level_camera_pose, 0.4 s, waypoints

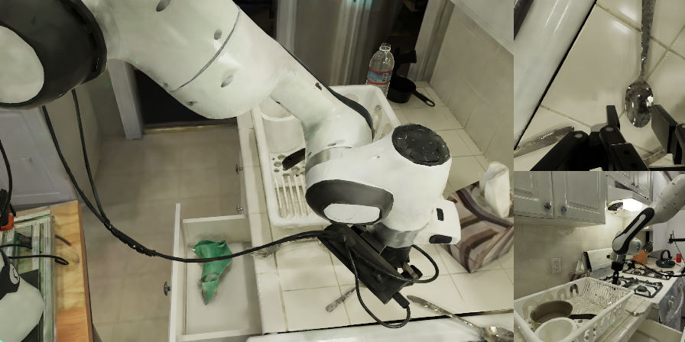R 217 651 424, 7 99 12, -61 -6 79, 30. Camera 706, 0 68 73, 100 0 0
R554663356507599512439494579030

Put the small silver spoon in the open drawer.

R542666353502600502439499579030
